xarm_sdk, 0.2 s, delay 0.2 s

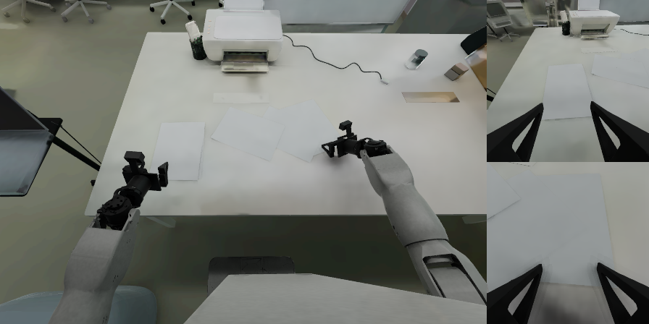R 638 -354 23, 62 33 -71, 42 -91 -6, 89. L 458 351 179, 88 -7 -48, -8 -100 0, 79. Base. Head 0 63. Camera 164 60 786, 45 -1 -89, -1 -100 1
right.set_servo_cartesian([637.6, -353.7, 22.9, -175.2, -44.5, 21.2])
right.set_gripper_position(838)
left.set_servo_cartesian([458.3, 351.2, 179.2, -179.8, -61.5, -5.0])
left.set_gripper_position(745)
base.move(0.0, 0.0, 0.0)
head.move(0.0, 63.2)

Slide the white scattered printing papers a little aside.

right.set_servo_cartesian([639.9, -354.1, 18.0, -175.7, -44.7, 21.7])
right.set_gripper_position(850)
left.set_servo_cartesian([458.6, 350.0, 180.9, -180.3, -61.8, -4.6])
left.set_gripper_position(756)
